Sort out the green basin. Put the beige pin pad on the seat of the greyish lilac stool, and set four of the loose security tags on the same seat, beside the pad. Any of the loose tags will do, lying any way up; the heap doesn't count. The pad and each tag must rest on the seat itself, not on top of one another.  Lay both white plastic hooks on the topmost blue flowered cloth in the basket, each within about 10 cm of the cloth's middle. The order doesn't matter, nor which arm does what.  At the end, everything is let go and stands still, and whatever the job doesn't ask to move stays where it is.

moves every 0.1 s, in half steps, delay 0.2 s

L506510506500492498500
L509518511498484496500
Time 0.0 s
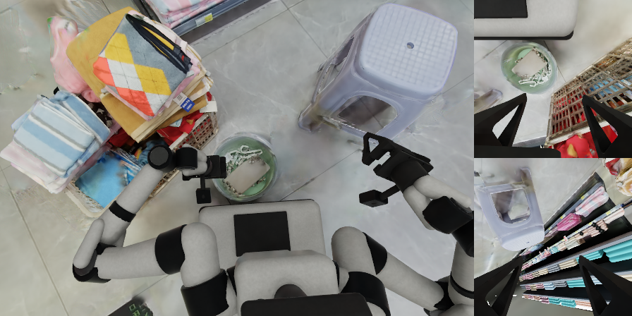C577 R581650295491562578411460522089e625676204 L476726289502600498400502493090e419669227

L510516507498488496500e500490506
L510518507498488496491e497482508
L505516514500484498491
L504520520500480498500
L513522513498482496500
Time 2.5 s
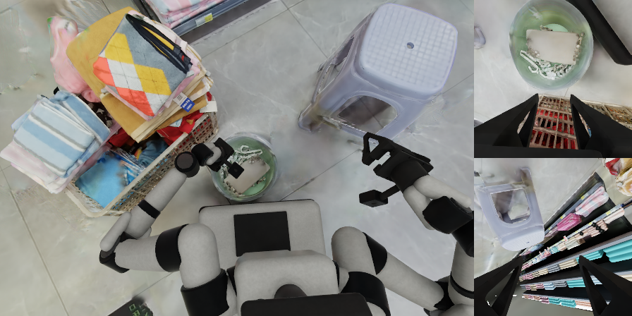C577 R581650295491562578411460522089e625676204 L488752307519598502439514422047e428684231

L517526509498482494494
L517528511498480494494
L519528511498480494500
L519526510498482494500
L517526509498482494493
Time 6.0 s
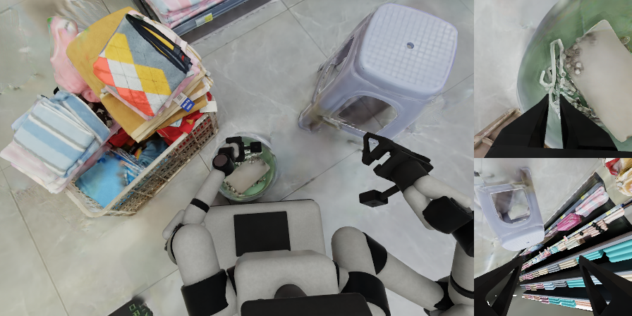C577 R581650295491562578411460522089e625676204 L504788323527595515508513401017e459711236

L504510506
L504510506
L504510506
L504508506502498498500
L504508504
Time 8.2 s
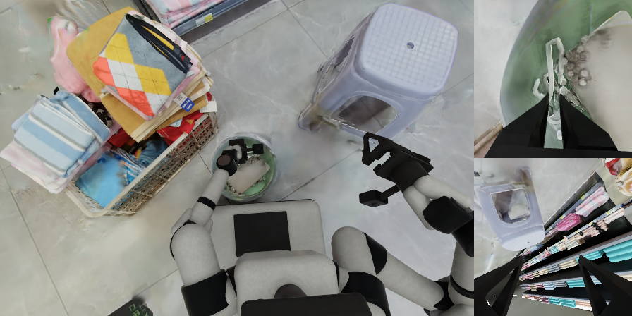C577 R581650295491562578411460522089e625676204 L508799324528595515509513401017e467712240

L509520509
L508512507
L506504504
L504498506502500500495
L500498504502500500495
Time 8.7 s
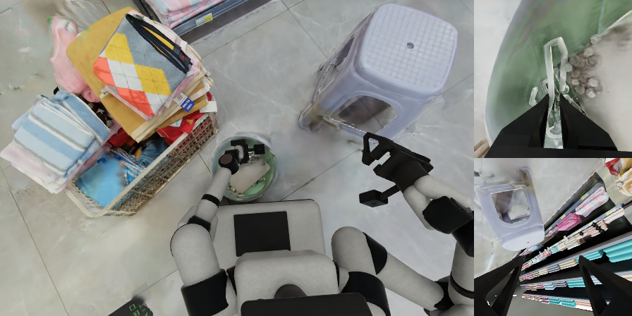C577 R581650295491562578411460522089e625676204 L509803325528595515509513401017e470712242

L500498502500500500493
L498500502500500500495
L498500502500500500495
L500500502500500500495
L502498502500500500495
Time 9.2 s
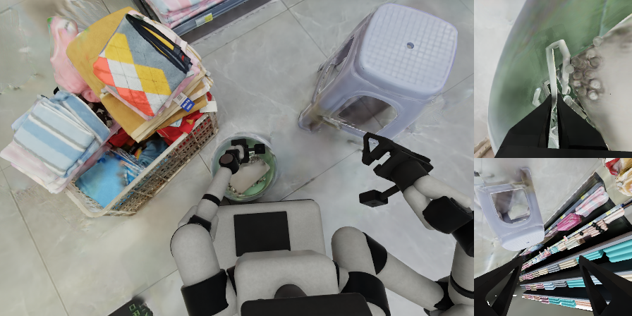C577 R581650295491562578411460522089e625676204 L509803325528595516509514401008e470712242

L500486500500500500505
L500474500
L500470500
L501476492
L501478486
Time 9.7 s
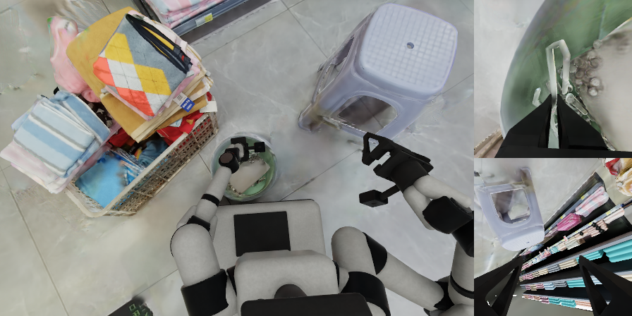C577 R581650295491562578411460522089e625676204 L509798327528594518509516402008e469712241

L501476484
L501484484
L502488478
L502484474
L504478474
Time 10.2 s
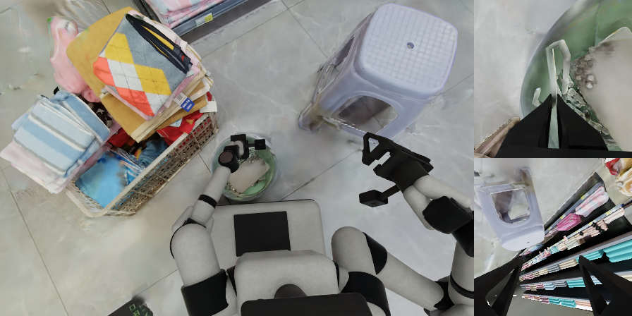C577 R581650295491562578411460522089e625676204 L509792327527594518509516402008e465712239

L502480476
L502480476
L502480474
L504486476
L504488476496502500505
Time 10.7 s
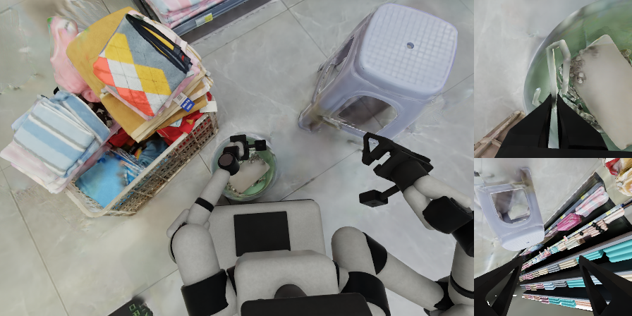C577 R581650295491562578411460522089e625676204 L509784325527594519509517402002e461711236

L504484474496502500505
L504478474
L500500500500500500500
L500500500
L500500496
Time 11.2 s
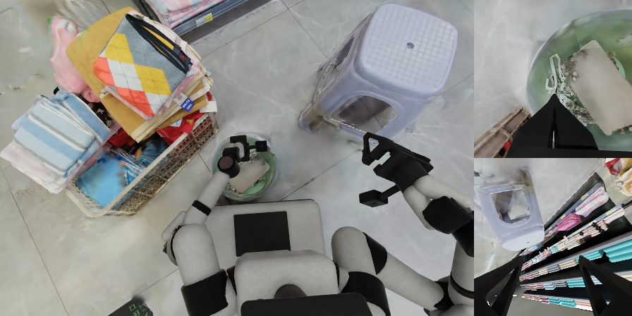C577 R581650295491562578411460522089e625676204 L509779323527594519509517402000e458711234

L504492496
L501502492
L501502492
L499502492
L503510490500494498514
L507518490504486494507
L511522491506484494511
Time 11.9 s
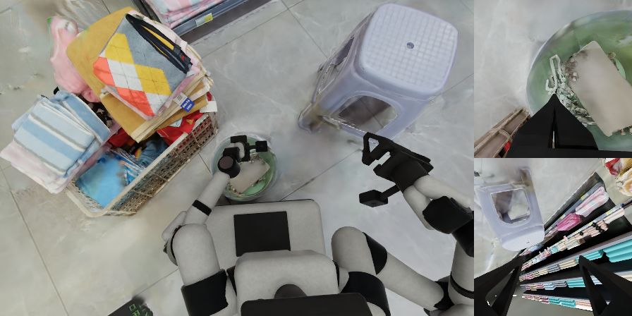C577 R581650295491562578411460522089e625676204 L509780323527594519510517402004e459712233

L511522493504486494506
L512514501506488494505
L508514503506488494500
L506516498504490496500
L504518494502490496500
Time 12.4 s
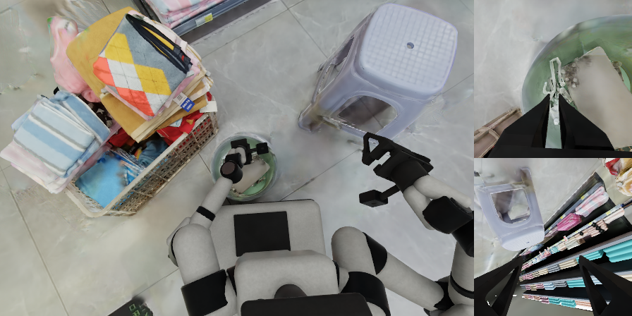C577 R581650295491562578411460522089e625676204 L511783322529592528521522405014e462714230

L504510498502494498500
L502510500
L504512502502496500500
L504512502
L506510502
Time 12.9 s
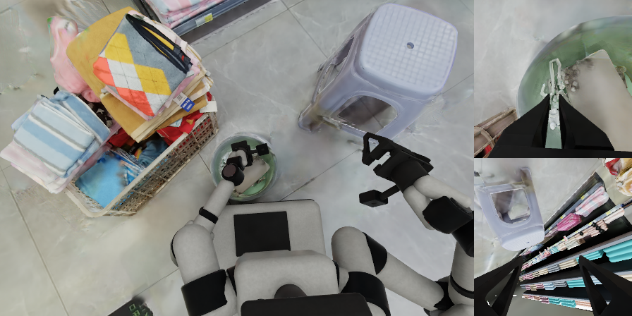C577 R581650295491562578411460522089e625676204 L512786322529591530525523406014e464716228

L504512502500498498500
L504510504
L504510504502498498500
L506510504
L506512502502496498500
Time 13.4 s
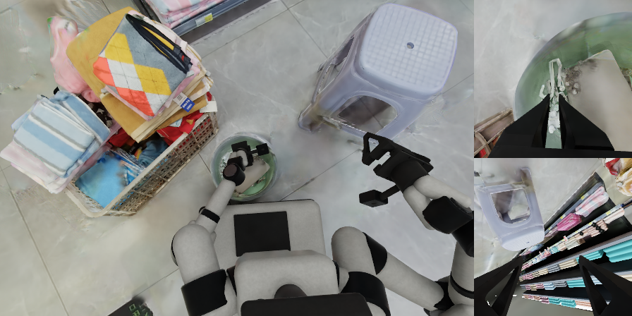C577 R581650295491562578411460522089e625676204 L512788322529591531527524407014e466716228

L506510502
L506510502
L504508502
L504504502
L504500502
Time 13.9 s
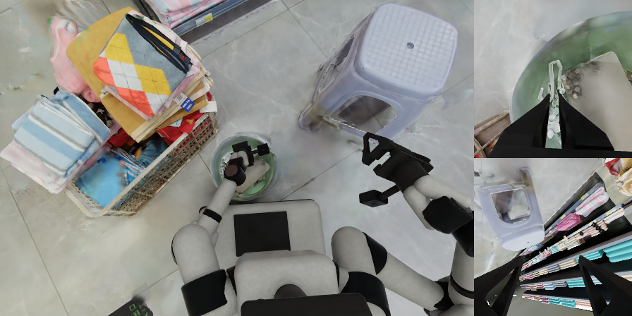C577 R581650295491562578411460522089e625676204 L513791322529590532528524407014e468717229

L502502502
hold
L506512506
L507520513502498500500
L511524515
L509516517
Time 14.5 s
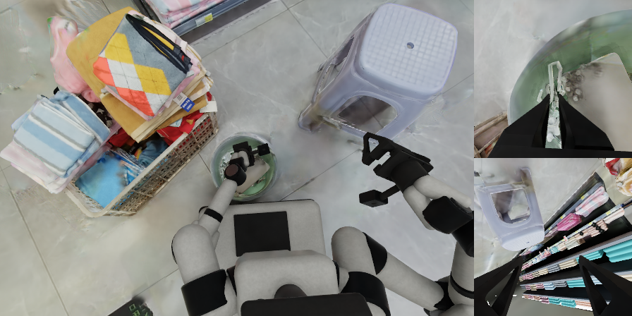C577 R581650295491562578411460522089e625676204 L514795323529590532529523407014e470717230

L507512519502498498500
L507516519
L509520515
L511520513
L505512512
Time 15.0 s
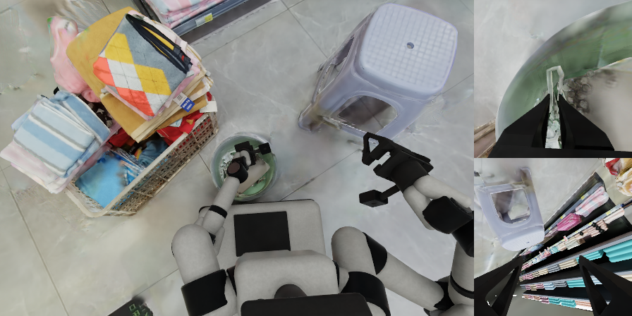C577 R581650295491562578411460522089e625676204 L516800325529590532530523407014e474717233

L504508506
L502502504502500502495
L500500504502500502495
L500500502500500500495
L500500500500500500495
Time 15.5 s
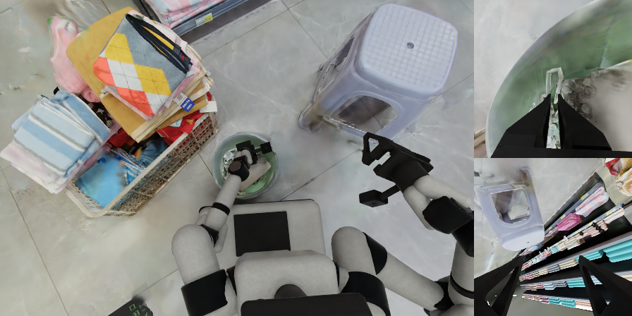C577 R581650295491562578411460522089e625676204 L517801327529590533530524408007e476717235

hold
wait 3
L500488504
L499476508
L497474510
L496476502
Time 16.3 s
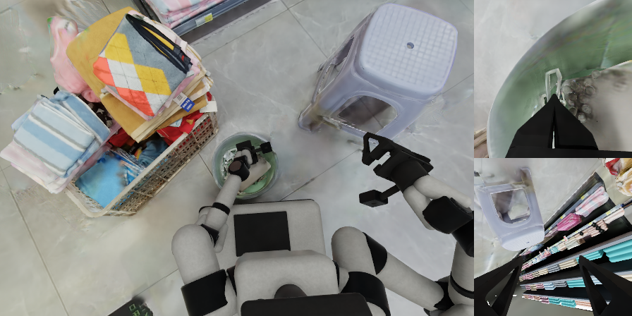C577 R581650295491562578411460522089e625676204 L517799328529590534531525408000e476716235

L498478494
L501474492
L501480490
L499480488
L497480482
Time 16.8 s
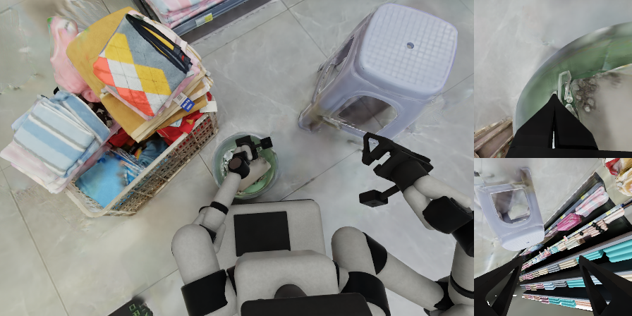C577 R581650295491562578411460522089e625676204 L516791330529589535531526408000e473716234

L498478480
L498480478
L498482478
L500484480
L500484478
